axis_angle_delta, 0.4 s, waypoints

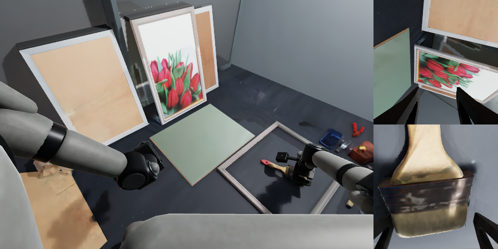R 466 -441 20, 3 -23 -97, 85 -51 14, 89. L 446 199 237, 88 24 -42, 28 45 85, 42. Base. Camera 64 60 751, 69 0 -72, 0 -100 0

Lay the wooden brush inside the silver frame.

right position: -0.1 1.0 1.3; rotation: 0.92 -0.23 0.33 0.1; gripper: 9.0
left position: 0.0 0.0 0.0; rotation: 0.57 0.75 0.34 0.4; gripper: 4.2
base: 0.0 0.1 -0.1
